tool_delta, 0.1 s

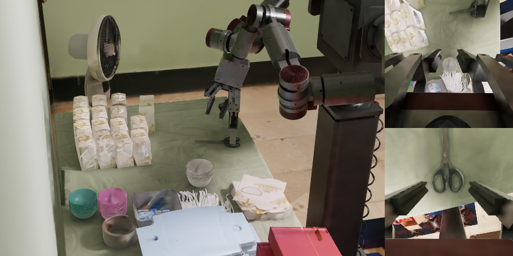R 142 1125 1913, 0 100 -1, 9 0 100, 79. L 71 930 1735, -29 95 15, 95 30 -5, 33. Camera 1149, 0 49 87, 100 0 0

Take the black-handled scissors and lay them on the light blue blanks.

R500500504500500500501 L500500500500500500502
